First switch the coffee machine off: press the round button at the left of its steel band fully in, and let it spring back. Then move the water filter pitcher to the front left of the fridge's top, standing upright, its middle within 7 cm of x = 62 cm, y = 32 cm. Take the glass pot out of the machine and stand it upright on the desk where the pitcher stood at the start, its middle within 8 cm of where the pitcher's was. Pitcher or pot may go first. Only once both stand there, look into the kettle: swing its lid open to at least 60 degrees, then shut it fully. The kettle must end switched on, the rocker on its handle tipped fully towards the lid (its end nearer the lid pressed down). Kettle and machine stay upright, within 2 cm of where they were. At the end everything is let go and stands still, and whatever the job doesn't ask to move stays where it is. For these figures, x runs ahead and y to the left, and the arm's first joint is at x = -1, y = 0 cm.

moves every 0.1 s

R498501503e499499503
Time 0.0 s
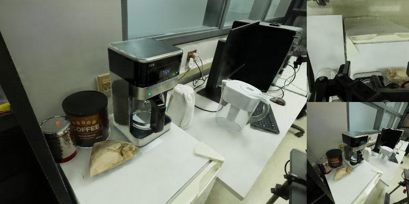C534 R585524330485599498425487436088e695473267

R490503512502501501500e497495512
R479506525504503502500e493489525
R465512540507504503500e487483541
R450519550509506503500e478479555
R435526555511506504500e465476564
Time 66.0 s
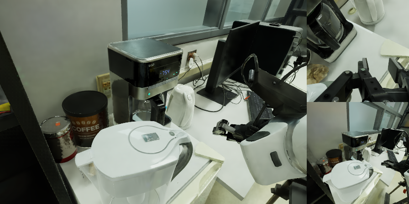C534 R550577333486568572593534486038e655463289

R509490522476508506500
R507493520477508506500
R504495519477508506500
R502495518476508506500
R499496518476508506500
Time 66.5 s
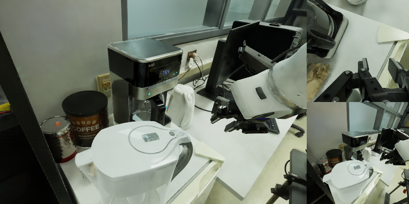C534 R550575340486586549587534464038e660462291

R496495518476508506500
R495497517477508506500
R493499516477508506500
R491503514477508507500
R488506514477508507500
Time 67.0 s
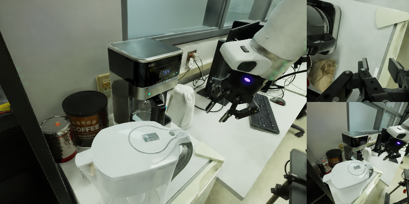C534 R547573346481596522577528443038e660463295

R487508515478508508500
R486509516478509509500
R485510517479509510500
R484511518479510510500
R483513519480510511500
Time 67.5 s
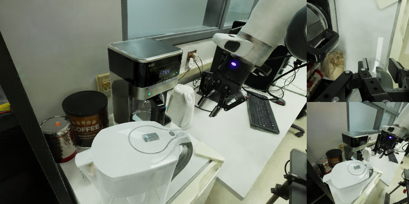C534 R543574352469595499566520427038e656463299

R482514520481510511500
R481516520482511512500
R481517520482511512500
R480518519483511513500
R480519520484511514500
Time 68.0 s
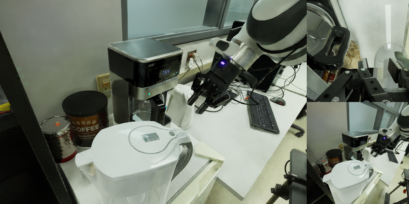C534 R536578360450586485548513413038e646465303

R480520521484512515500
R481519521486511514500
R486515516489508511500
R487513513492506510500
R488510510493505509500
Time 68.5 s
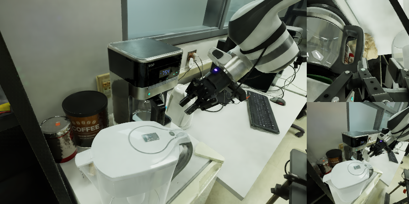C534 R531584367434573483531506405038e636469308

R488509508494504509500
R490509507494504508500e483508505
R492508505495502506500e485507504
R493507505496502505500
R493507503497502505500
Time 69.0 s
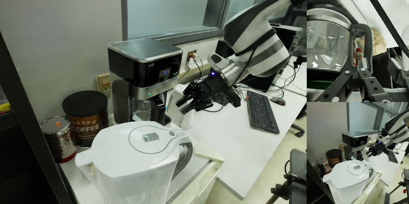C534 R528587371427566485522502403038e632471310

R492506503497502506500
R493507502497501505500
R496505501497500504500
R497504500498499503500
R499502499499498502500
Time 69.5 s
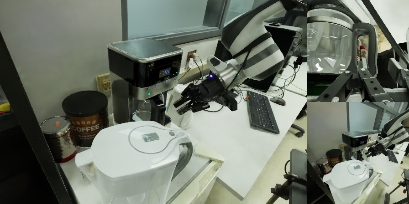C534 R526588372423563486518500402038e629472311

R499501499499498502500
R500500498499498502500
R500501498499498502500
hold
hold
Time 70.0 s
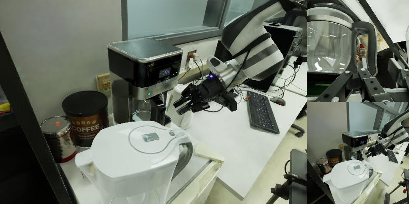C534 R525588372423561485519500402038e629473311

hold
hold
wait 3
R493506499500499500500
R486513499500498499500
R478520497
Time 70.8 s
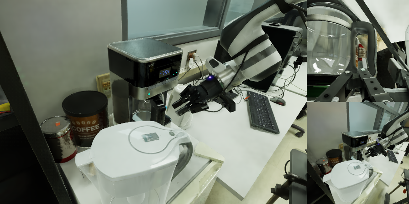C534 R524590372422561483521500402038e627474311

R474524497501498499500
R478521497
R480519497
R482516498
R483513498
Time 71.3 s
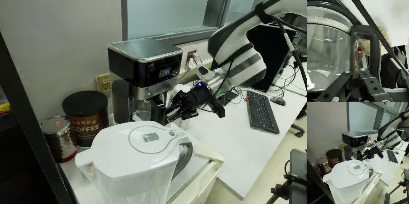C534 R517596370423561483522500402038e620478312

R487510498
R488509498
R490508498
R490508497
R490508497
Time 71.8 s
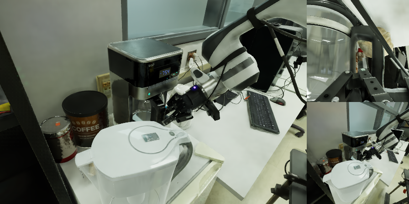C534 R513599370423561482522500403038e616481313

R491508497
R491508498
R494506498
R496505499
R498503499
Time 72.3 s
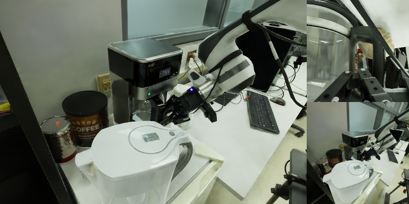C534 R511601369423561482523500403038e614482313

R498502499
R499502499
R499502499
R499502500
R500502501
R500501502
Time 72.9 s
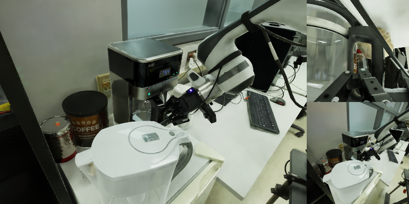C534 R511601369423561482523500403038e614482313

R501501503
R501500502
R501500502
hold
hold
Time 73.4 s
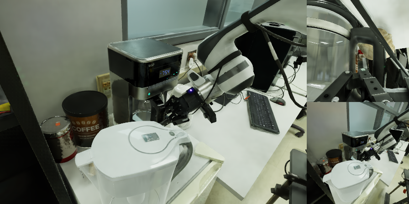C534 R511601369423562483522500402038e614482313

hold
hold
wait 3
R500500500500500500462
R500500500500500500462
R500500500500500500465
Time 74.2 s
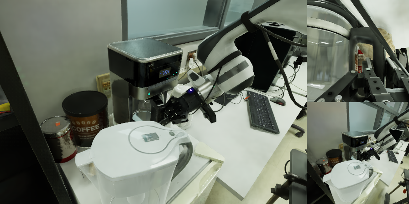C534 R511601369423562483522500403024e614482313

R500500500500500500474
R501499503500500500478
R501498504500500500478
R501498504500500500478
R501498504
R501498504
R501498504
R501498504
R502495503
R502491503
R503490496
R503488488
R504488476
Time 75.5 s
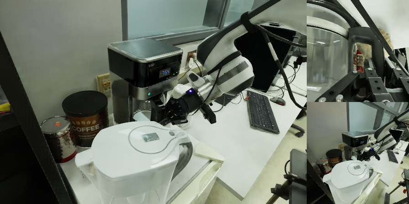C534 R510601368423562482523500403022e614482313

R505488464
R515489454
R525489447
R525490454
R536490461500499501481
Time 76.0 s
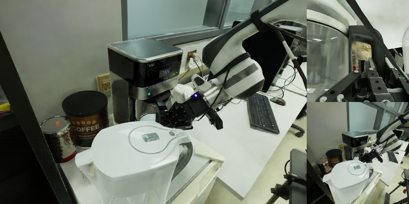C534 R514601359424562483522500402019e618478310

R545491468500499501482
R544490473500499501482
R548489476
R550488479
R546488480501499503490
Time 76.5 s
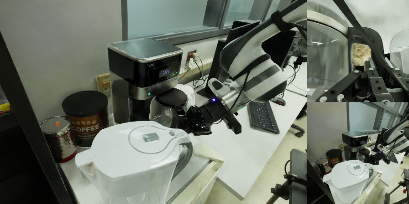C534 R529602356425564484521499402018e626473308

R544485481501498503490
R539482482500498504490
R534480483500497504490
R529479483500497504490
R521479482500496504490
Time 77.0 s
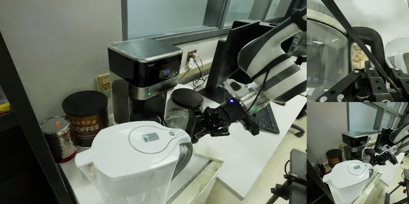C534 R543602356425565485518499402018e634470308

R516479482500496505490
R513479483500495505490
R511480484500495504490
R510480485500495504490
R509480485500496504490
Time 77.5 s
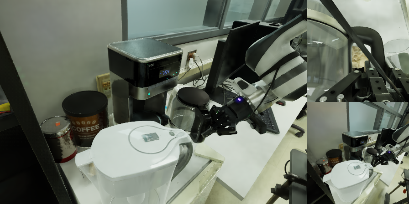C534 R547600356425565485519499402018e638468308

R509480485500496505490
R509481485500496504490
R506482485500496504490
R504483484500496504490
R501484484499496504490
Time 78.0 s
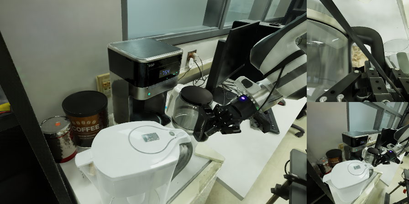C534 R550599356425564485519500402018e642467307

R500485484499496504490
R500485485500496504490
R500485485499497504490
R499486486499497504490
R499488489500498503490
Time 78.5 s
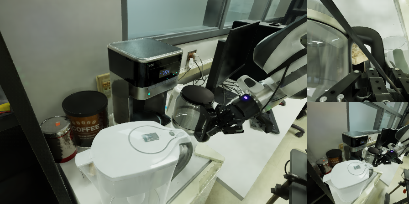C534 R550596354424563483521500402018e644466306

R499493493
R499497496
R499501498
R498503499
R498504501
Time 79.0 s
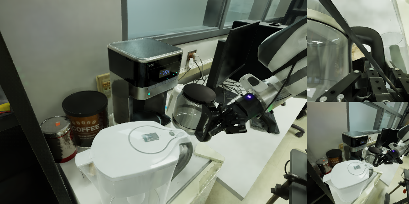C534 R550594352423561482522500402018e647465305

R498504502
R499504503
R499504503
R499504503
R499504503
R499503503
R498502503
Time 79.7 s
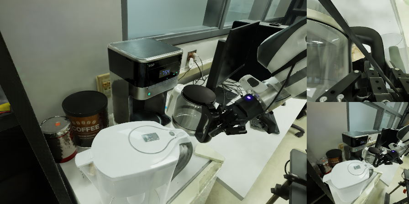C534 R550595352423562482522500403018e646465306

R498500503
R498500503
R498499502
hold
hold
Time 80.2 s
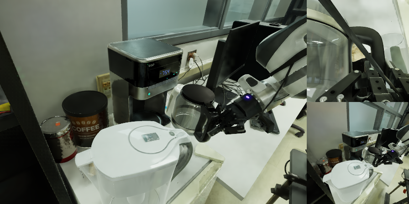C534 R550595352423562483522500403018e646466306

hold
hold
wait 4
R510503505499503500490
R519506511499507500490
R530510518499512500490
